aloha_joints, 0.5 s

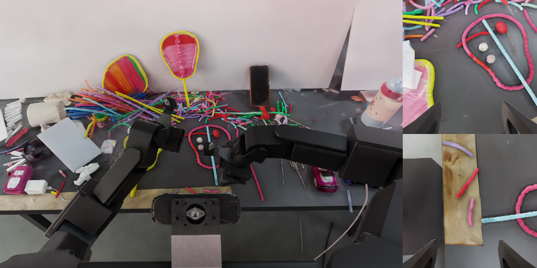R joints -69 41 86 -110 -70 19 59, 357 -61 118, 3 46 -89, 100 -5 0, 59. L joints 35 -19 -37 111 25 24 -89, 469 86 153, 57 -24 -79, -38 -92 0, 59. Camera -21 -14 745, 65 2 -76, -1 -100 -3
[0.607, -0.326, -0.651, 1.943, 0.434, 0.424, -1.560, 0.59, -1.197, 0.710, 1.493, -1.911, -1.225, 0.324, 1.029, 0.59]

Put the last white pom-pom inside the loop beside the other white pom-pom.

[0.604, -0.336, -0.663, 1.957, 0.431, 0.427, -1.558, 0.60, -1.197, 0.710, 1.493, -1.911, -1.225, 0.324, 1.029, 0.60]
